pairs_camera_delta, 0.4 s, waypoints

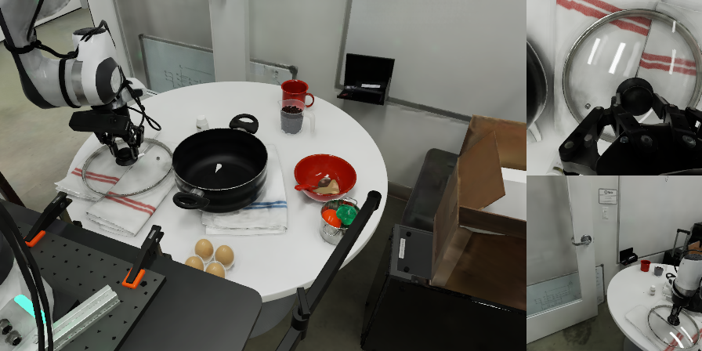R -373 -59 1076, -1 74 67, -99 -10 10, 46. Camera 753, 1 -73 -68

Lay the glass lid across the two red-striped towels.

position x=-1 y=-1 z=+12 rotation rx=+0.7 ry=-0.3 rz=-0.2 grip=-40
